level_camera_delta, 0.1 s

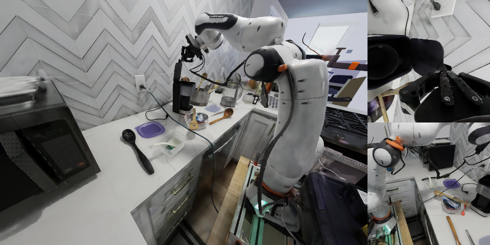R -17 75 981, -67 67 33, -60 -75 29, 0. Camera 480, 3 53 85, 100 -6 0

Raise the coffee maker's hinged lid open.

R493500508500498499500
